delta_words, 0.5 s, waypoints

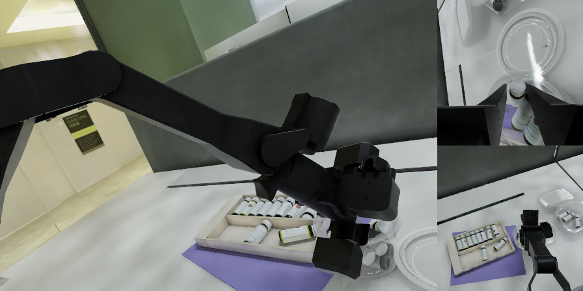R 142 293 360, 59 80 13, -60 54 -59, 28. Camera 359, -10 25 96, 93 37 0

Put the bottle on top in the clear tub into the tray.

R down 4 away 1 tipaway 0 close 14
